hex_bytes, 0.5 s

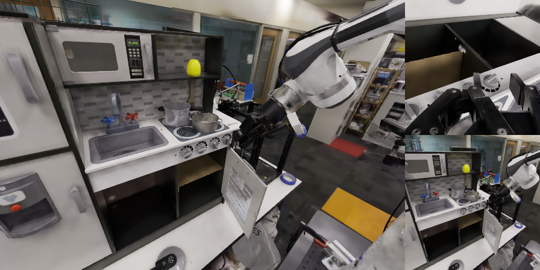R 143 288 503, -65 76 -4, -61 -55 -58, 40. Camera 859, 2 48 88, 100 -5 0

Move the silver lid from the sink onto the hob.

728B2294B9C48A46AC8D4
